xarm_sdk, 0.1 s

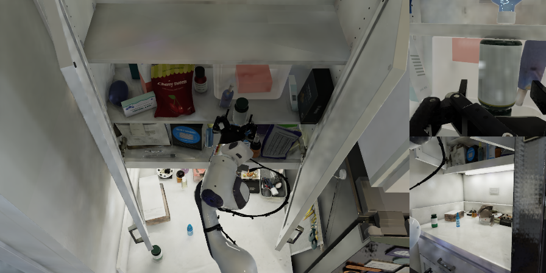R 647 -74 842, 91 -42 -6, 42 91 0, 77. Camera -41 146 1744, 56 -8 -83, -13 -99 1
arm.set_servo_cartesian([647.5, -74.4, 842.3, -177.4, 86.4, 157.9])
arm.set_gripper_position(738)

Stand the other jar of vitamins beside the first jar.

arm.set_servo_cartesian([664.5, -81.8, 852.5, -173.7, 87.9, 160.6])
arm.set_gripper_position(734)
